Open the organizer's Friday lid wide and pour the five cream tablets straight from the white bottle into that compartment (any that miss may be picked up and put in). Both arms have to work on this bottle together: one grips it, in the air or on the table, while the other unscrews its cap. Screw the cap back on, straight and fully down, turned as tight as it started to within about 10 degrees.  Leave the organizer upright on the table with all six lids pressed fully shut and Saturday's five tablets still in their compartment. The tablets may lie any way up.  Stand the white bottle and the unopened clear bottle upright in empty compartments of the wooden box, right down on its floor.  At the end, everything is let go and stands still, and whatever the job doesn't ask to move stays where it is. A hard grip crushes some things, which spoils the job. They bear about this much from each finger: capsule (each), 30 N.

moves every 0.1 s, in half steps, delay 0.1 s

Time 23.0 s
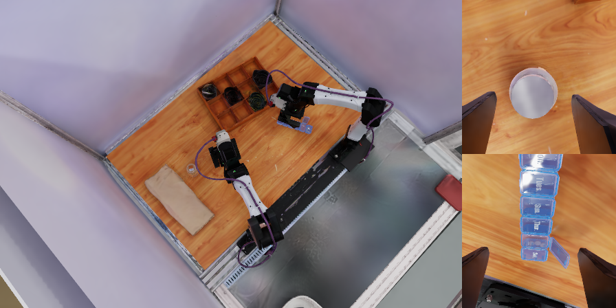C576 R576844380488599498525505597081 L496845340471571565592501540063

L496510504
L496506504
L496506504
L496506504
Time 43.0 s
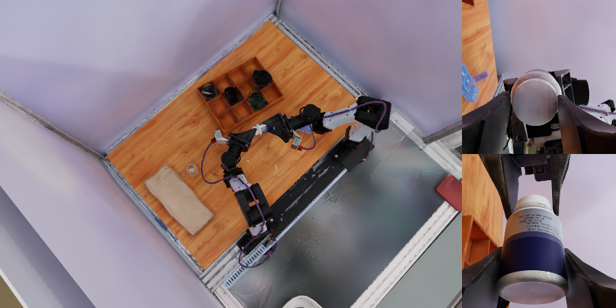C576 R540821359407500462495401511050 L530819361537501593501400501038

R547512515507498501490
R568516525504508499490
R582518533499518493490 L496500501
R581522523497530489490 L494498500
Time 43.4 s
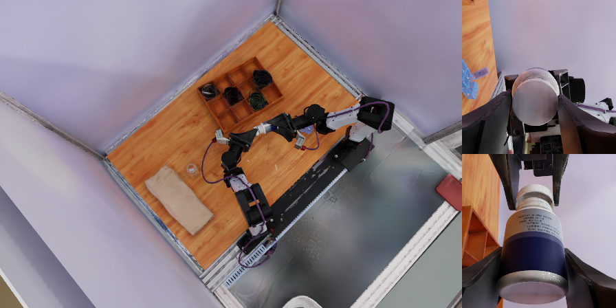C576 R548822361406500465497400508050 L531819361539502592501400501038

R572522518497540486490 L494498500
R567532518496550482490 L494498500
R565548519494556475490 L494498500
R567562529493562470490 L496500501
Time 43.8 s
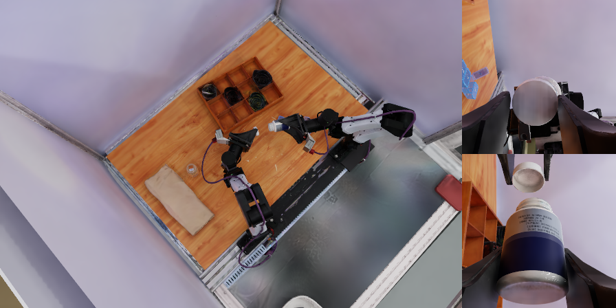C576 R558819360402500482498400508050 L531819361539502592501400501038

R568570539493566468490 L496500501
R571576542491568466490
R574578542490570465490
R577578542490570468490
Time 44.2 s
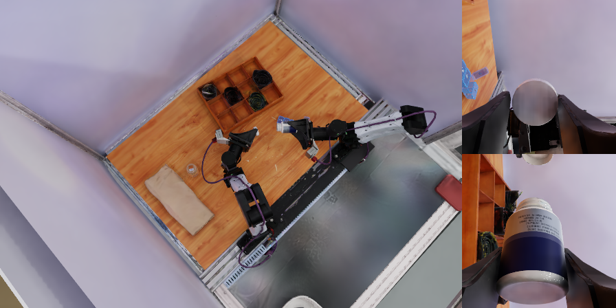C576 R567822360400508505493401511050 L531819361539502592501400501038

R581576546491572469490
R583572547493572470490
R585568544494572475490
R587560543496574479490
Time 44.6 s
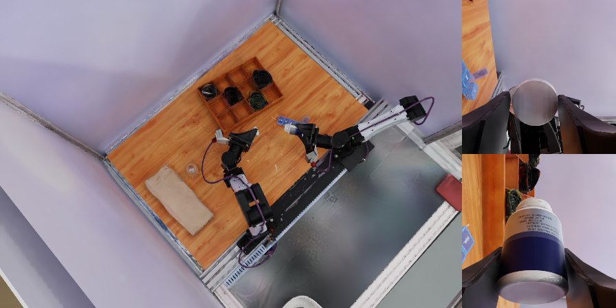C576 R577831361407521530483403516050 L531819361539501592501400501038

R587550543497574483490
R566528539498560490490
R564522540501554493490
R564520537503548494490
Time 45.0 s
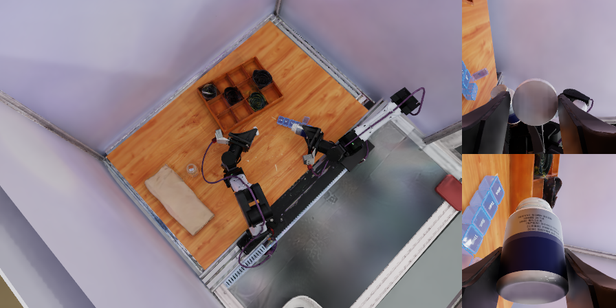C576 R586838363420530552477405520050 L531819361539501592501400501038

R563518530503542494490
R554514528504536496490
R548514525503534497490
R543510522500530503490
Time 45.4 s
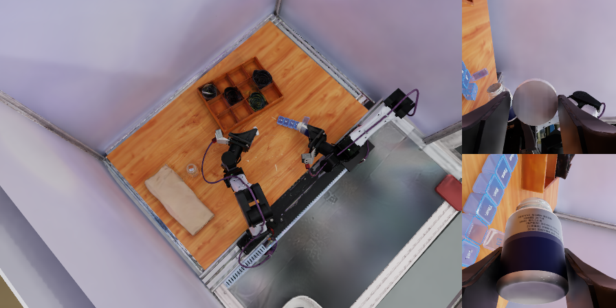C576 R592842365431535563474406523050 L531819361539501592501400501038

R533504515497528509490
R530502512499524510490
R527500512500524508490
R524498510500522508490
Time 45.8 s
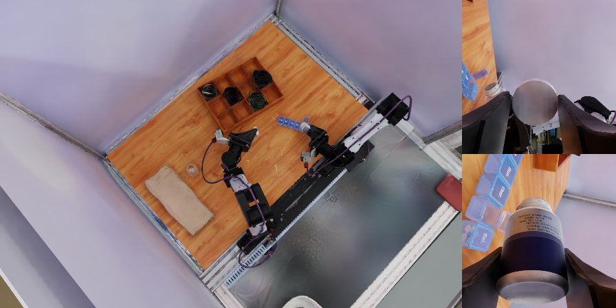C576 R595845365438536569477407528050 L531819361539501592501400501038

R521498510499520507490
R517494511500514506490
R514492511503510503490
R510492510504506501490
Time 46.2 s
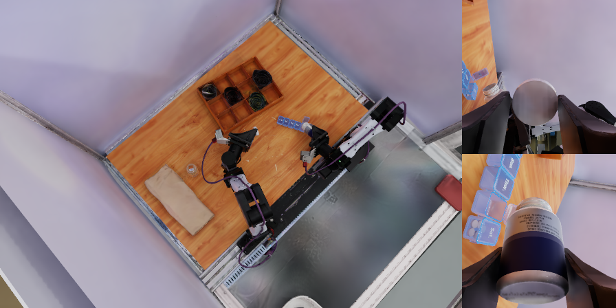C576 R597845365441536573483407532050 L531819361539501592501400501038

R507492507506504500490
R506492506504502499490
R506492506506502497490
R506492506506502497490
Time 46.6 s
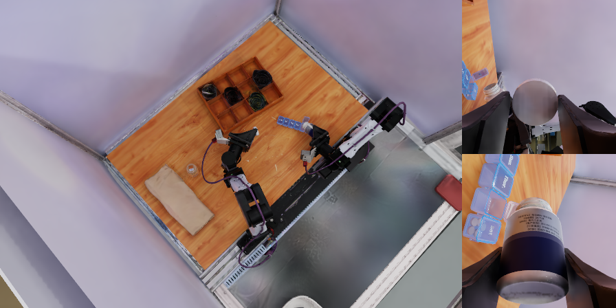C576 R597845366442536573484407532050 L531819361539501592501400501038

R503494506
R501496504
R500496503
hold
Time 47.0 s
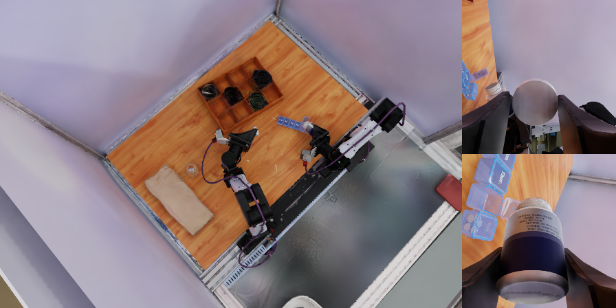C576 R598845366443535574482407531050 L531819361539501592501400501038

hold
hold
hold
R493514496486500497490
R487530490470500493490
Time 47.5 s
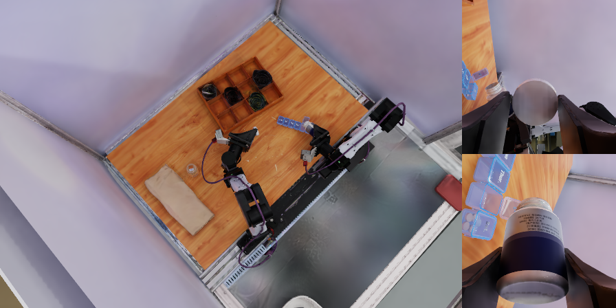C576 R598845366443535574482406530050 L531819361539501592501400501038

R487534493466498486490
R493540499466496478490
R501542504473492468490
R506542506474490464490
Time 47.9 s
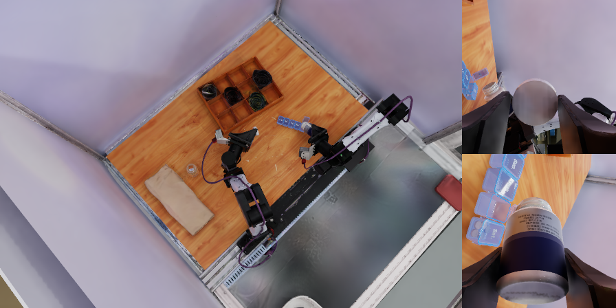C576 R596846367445547569481412544050 L531819361539501592501400501038

R506538503473488462490
R504534501471488464490
R501530496471486466490
R497524492470486468490
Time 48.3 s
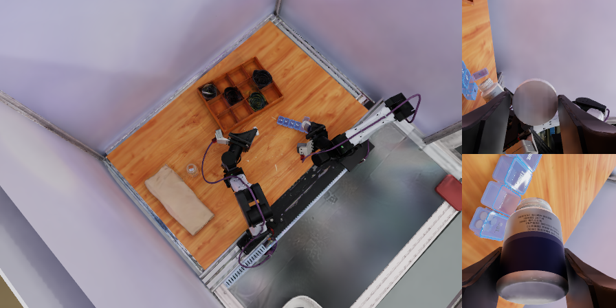C576 R597848370453561564469421552050 L531819361539501592501400501038

R490518487469486472490
R486510486466488475490
R487508485464488476490
R489508486464488476490
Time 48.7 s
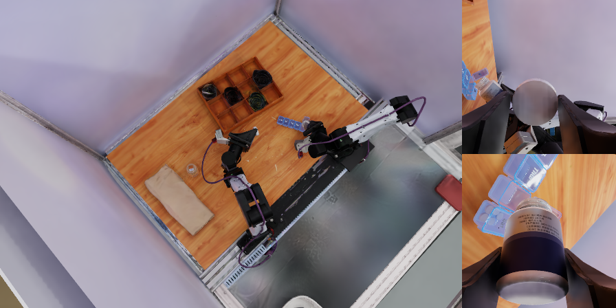C576 R597849371461572557461431561050 L531819361539501592501400501038

R490508485466486478490
R490510485466486478490
R490510485466486478490
R489510486466488478490
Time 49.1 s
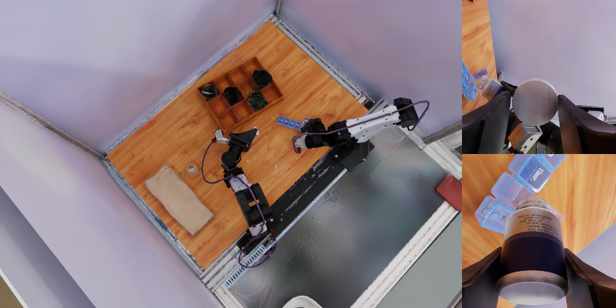C576 R596848372468582548456443569050 L531819361539501592501400501038

R489510486467488479490
R488510483466488481490
R488510483466486481490
R488510483464488482490
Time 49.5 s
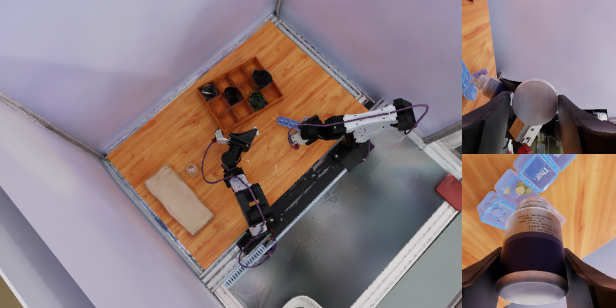C576 R596847373477589539451455575050 L531819361539501592501400501038

R488508483464488482490
R488508483464488482490
R488508483464488482490
R488508483466488483490
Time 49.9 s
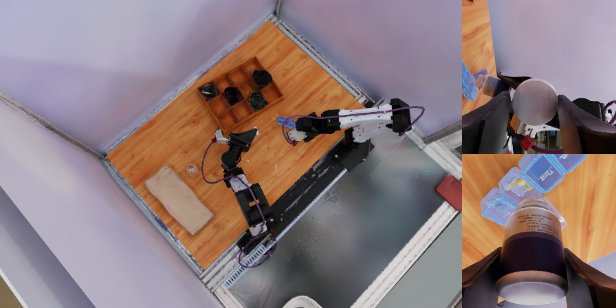C576 R595847374486595529448468579050 L531819361539501592501400501038

R487506485466490486490
R484504487467490488490
R484504490476492493490
R483504492482490499490
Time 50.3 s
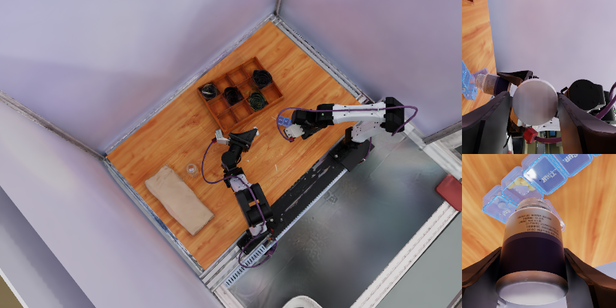C576 R594847375493598520446479582050 L531819361539501592501400501038

R487506487486490503490
R489506486487492504490
R490494487502494513490
R494482489517494520490
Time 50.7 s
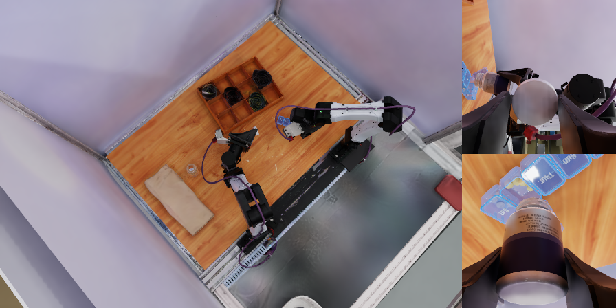C576 R594847376494598520445480581050 L531819361538501592501400501038

R498472490529496528490
R506468489534498531490
R510472490536502532490
R510474493536504532490
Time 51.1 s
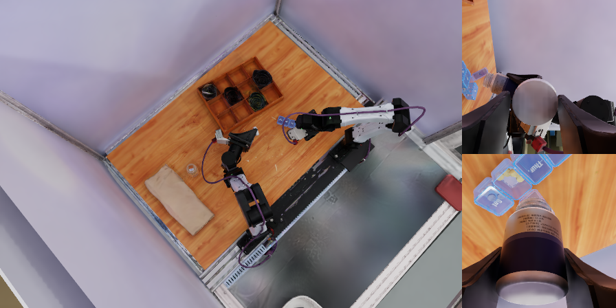C576 R595841374481591535445460573050 L531819361538501592501400501038

R510474493537506533490
R508470494540506536490
R504480490529506531490
R506494489519506524490
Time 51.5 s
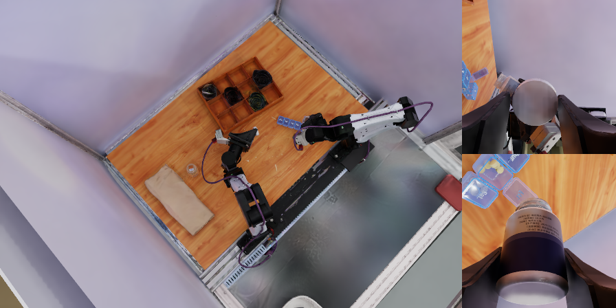C576 R596835372466579551451439562050 L531819361539501592501400501038

R507504490509506517490
R507510487504504513490
R507510484500500511490
R505512483500500511490
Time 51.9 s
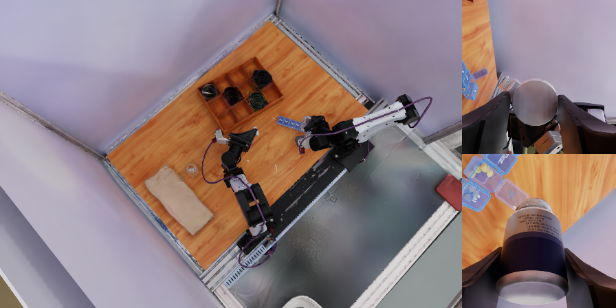C576 R596834370461573555457432559050 L531819361539501592501400501038

R507512487499500507490
R507514493
R506514497
R504514499
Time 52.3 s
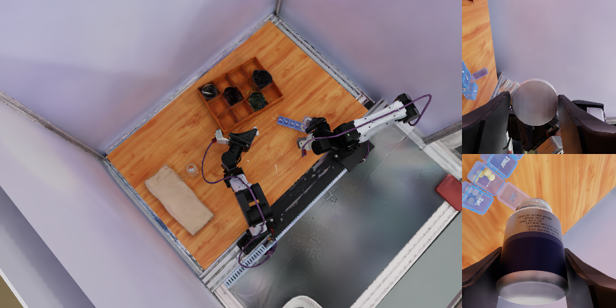C576 R596834369459572556459431559050 L531819361538501592501400501038

R504514499
R504514499
R503512497
R499508496
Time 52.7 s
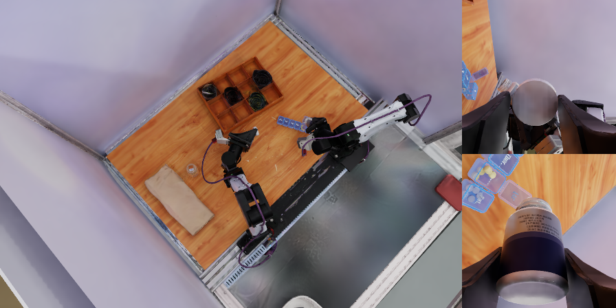C576 R597835369460572556458431559050 L531819361538501592501400501038

R496504496
R494502494
R496502496
R499502496
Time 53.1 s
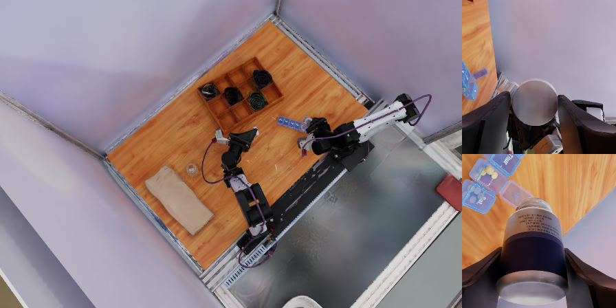C576 R597835369459572556459431559050 L531819361538501592501400501038

hold
hold
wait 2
R479492496499486507490
R457482492500472514490
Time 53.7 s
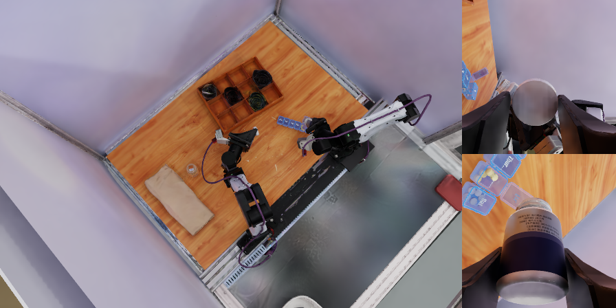C576 R597835369458572555460430559050 L531819361538501592501400501038

R439472491503458520490
R429466490504450521490
R425466491507446521490
R424466492509444520490
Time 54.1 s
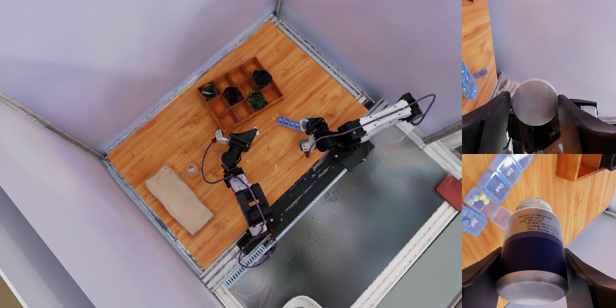C576 R590832367440566545457426552050 L531819361538501592501400501038

R421464490512442520490
R418460484510440521490
R413458480510436524490
R412458476509434525490
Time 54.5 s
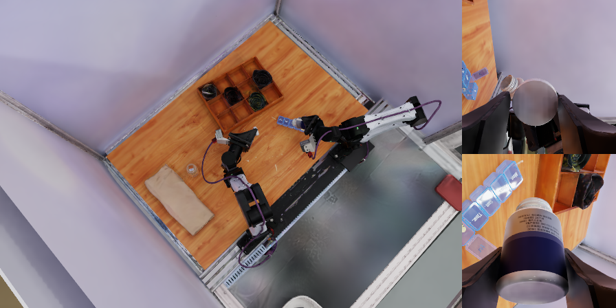C576 R582829368427560532453421540050 L531819361538501592501400501038

R412456473509432528490
R411452469509430531490
R412452467509432534490
R413454469510432535490
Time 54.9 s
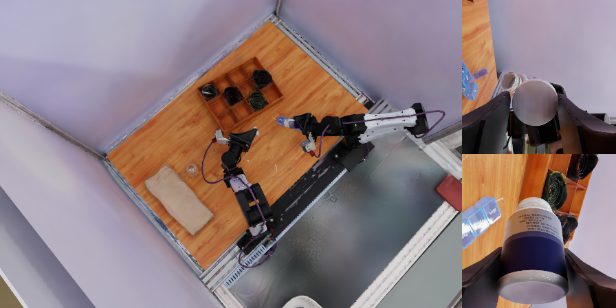C576 R573827368416552514453416528050 L531819361538501592501400501038

R416454468510432535490
R418460470512432534490
R420458470513434535490
R423454470512434537490
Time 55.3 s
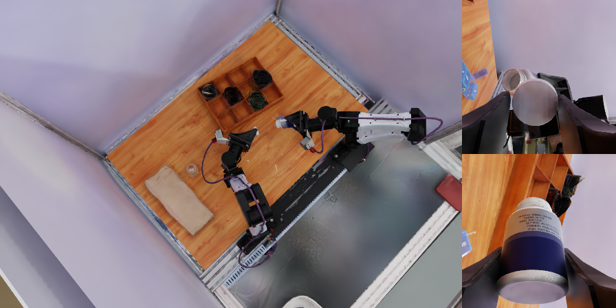C576 R563826367411544494455412515050 L531819361538501592501400501038

R427450468512436539490
R433444468510440541490
R439434468512446542490
R454432472510458538490
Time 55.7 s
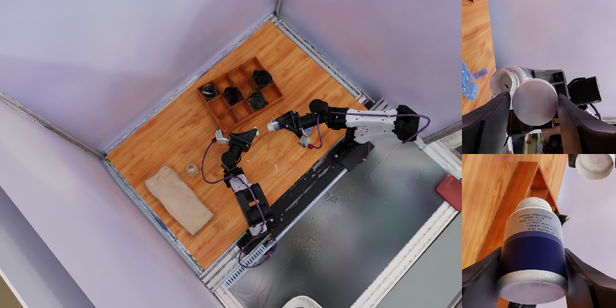C576 R555828365411538473460409506050 L531819361538501592501400501038

R459430479509470534490
R462432485507480530490
R462442491507484524490
R463452492507488521490
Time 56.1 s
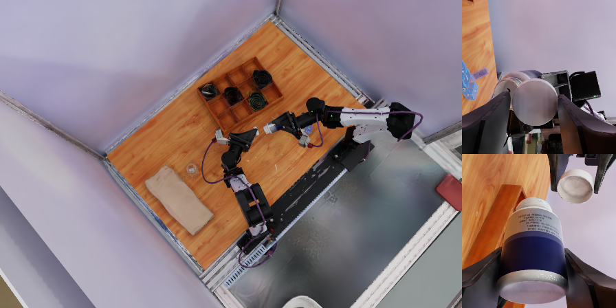C576 R552826363411531466466406502050 L531819361538501592501400501038

R465456493506488520490
R465456491506490520490
R464456488506488520490
R470454488504490518490
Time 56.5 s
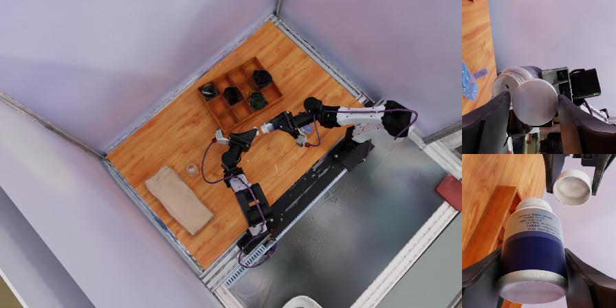C576 R549826363411530465468405501050 L531819361538501592501400501038

R476454493506490517490
R482454493504492516490
R483456495503492514490
R484460493503492514490
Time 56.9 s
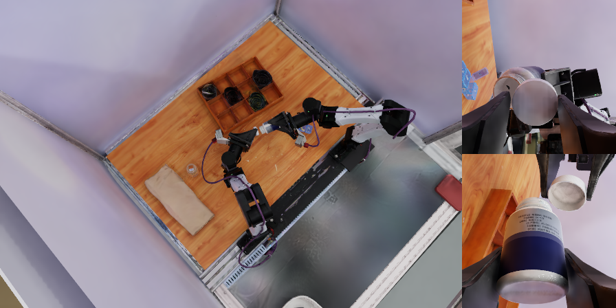C576 R548825362411529465469405501050 L531819361538501592501400501038

R484460493503492514490
R486466495503492511490
R491478494503494508490
R497492497
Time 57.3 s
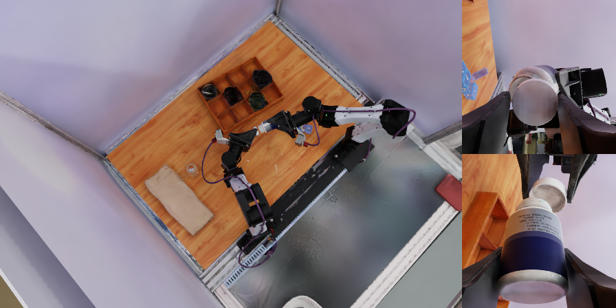C576 R546820362410524462475403499050 L531819361538501592501400501038

hold
R501506501
R501506501
R501506501
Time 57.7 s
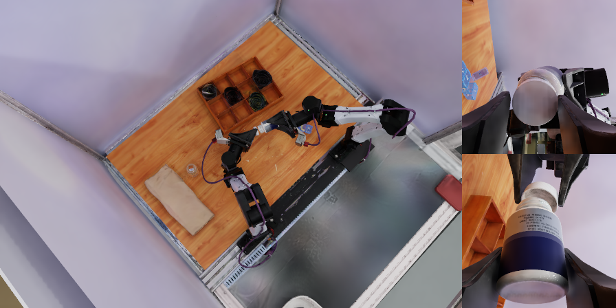C576 R545820361411523461476403498050 L531819361538501592501400501038

R503506503
R503506503
R503506503
R503506503
R503506503
R501506501
R496504501
R489502500501504499490
R482498496
R476492493501502501490
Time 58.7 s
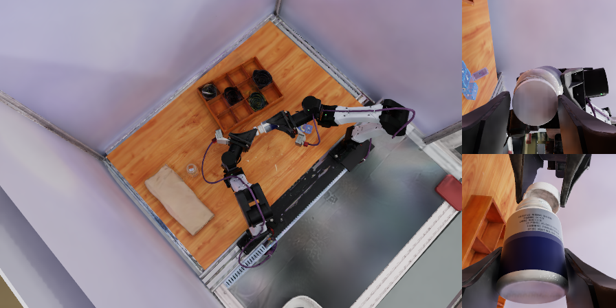C576 R545821361411524461475403498050 L531819361538501592501400501038

R476478493500502508490
R479464499499502516490
R480450500499502521490
R482442502497502525490
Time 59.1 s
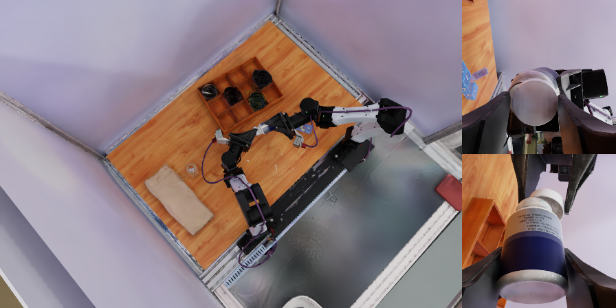C576 R543820360410522461478403497050 L531819361538501592501400501038

R484444499495502534490
R487440499493504544490
R491446497492504548490
R496448499491504550490 L503502497
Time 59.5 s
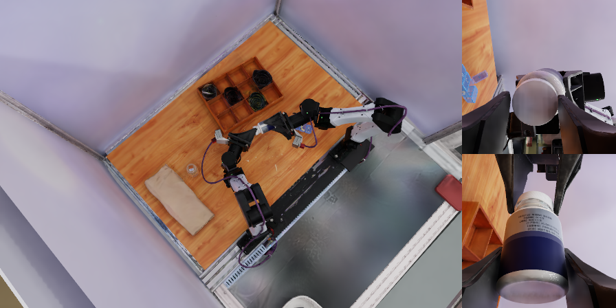C576 R541820360409512461486401500050 L530819361537501593502400500038

R496460496491502538490
R496468496492502528490 L503502497
R496474496493502518490
R497478497493502513490
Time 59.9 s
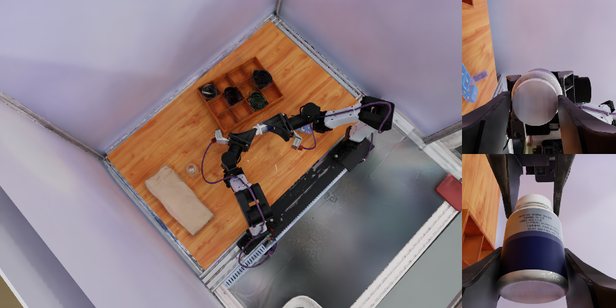C576 R541821360408503461495400504050 L530819361537501593501400500038

R497484497494504509490
R497488497494504506490
R499494496494502506490
R497498497494502503490
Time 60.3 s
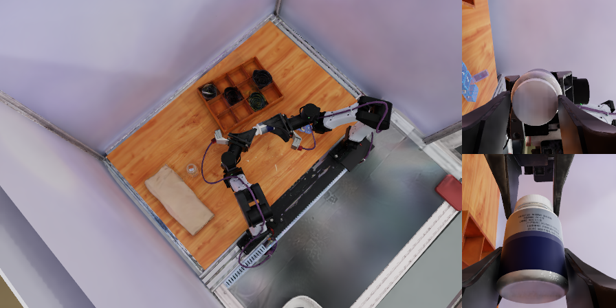C576 R540821359408502462496400505050 L530820361537502593501400502038

R497500494494502503490
R499498496494502503490 L503496500
R499496496494502503490 L504496499
R499496496 L504494499
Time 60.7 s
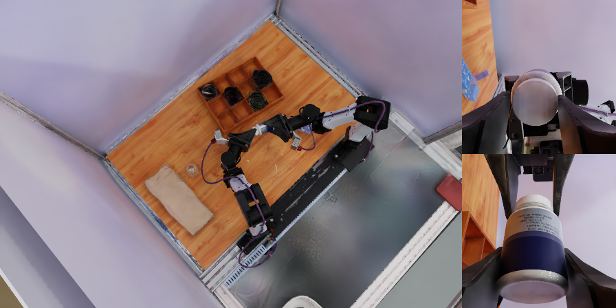C576 R540822359408501462497400506050 L530820361537502593500400502038

R499496496 L503494500
R499496496 L503494500
R499496496 L504496499
R499496496 L503496500
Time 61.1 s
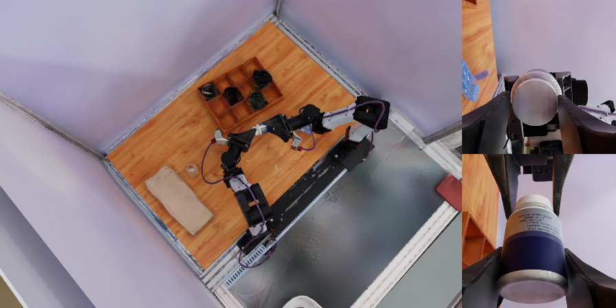C576 R540822359407501462497400506050 L530820361537502593500400502038

R499496496 L503496500
R499496499 L503496500
R500498497 L504496499
L504498499
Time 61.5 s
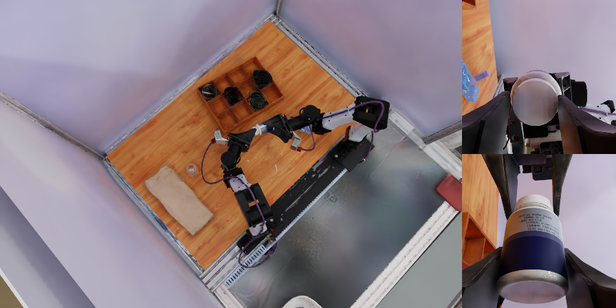C576 R540821359407500463497400508050 L530820361537502593501400501038

L504498499
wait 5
R499500499469498486490
R499500499439498474490
R499500499412496461490
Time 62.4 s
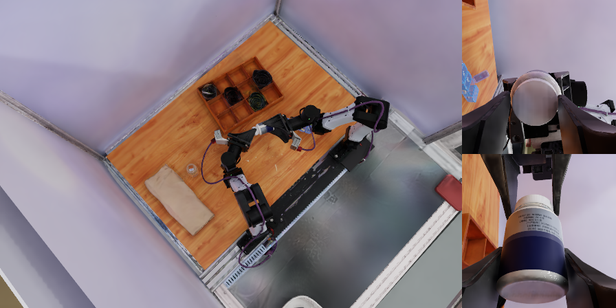C576 R540822359407499463494402516050 L530820361537502593501400502038

R499496501396496455490
R497496503386496450490 L500496503
R497496503383496448490 L500496503
R496496501381496448490 L500496503
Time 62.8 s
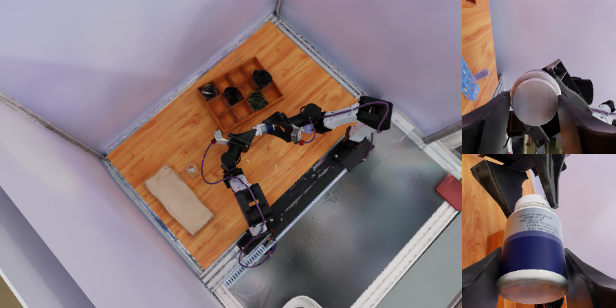C576 R540821359407499464478423560050 L530820361537502593501400502038

R499496501379494446490 L501496501
R499496501379494446490 L501496501
R499494501378494445490 L501496501
R497494500398496453490 L500496503
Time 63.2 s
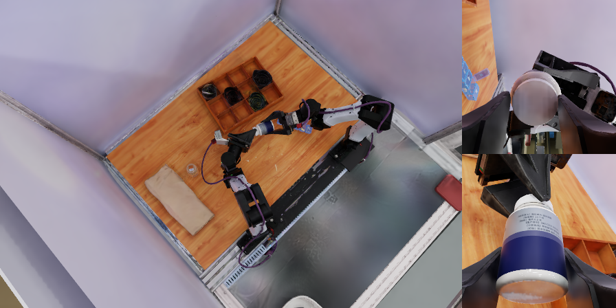C576 R540820359407499463464472589050 L530820361538502593501400502038

R497494500415496461490 L499496504
R496494501432496470490 L497496503
R494494503439498474490 L497496503
R494492503455498481490 L497494503
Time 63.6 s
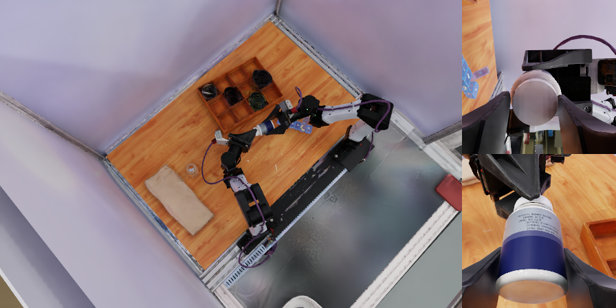C576 R540820359407501462463507592050 L531821360538504592498400505038

R494488503464498485490 L497488503507498507490
R496484504474498489490 L497486503510498510490
R494486506480498492490 L497486503510498510490
R494486506484500493490 L497488503509498508490
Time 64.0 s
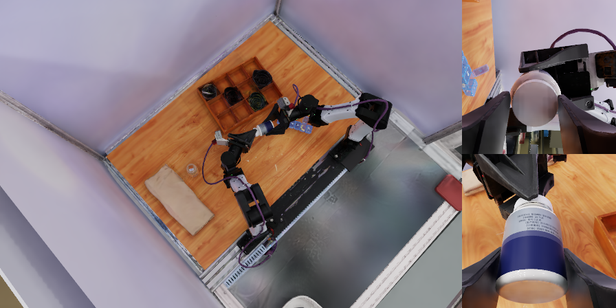C576 R540820359407500462463517591050 L531821360538504592498400505038

R494488506487500493490 L496490504507498507490
R496490504489500494490 L497492503506498506490
R496494504491500494490 L499496504
R499496501493500496490
